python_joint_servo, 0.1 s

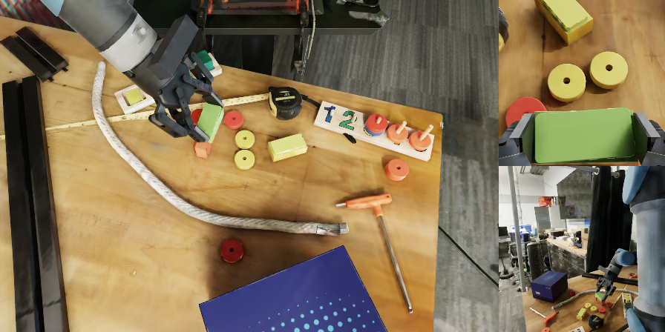R joints -227 -77 129 -122 -59 -125, 433 -87 65, 18 56 -81, 95 -30 0, 60. Camera 774 -14 559, -45 0 -89, -1 100 0
arm.servo_j([-3.970, -1.337, 2.257, -2.138, -1.035, -2.187])
arm.gripper.move(0.060)

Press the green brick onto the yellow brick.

arm.servo_j([-3.941, -1.526, 2.413, -2.304, -0.962, -1.837])
arm.gripper.move(0.020)
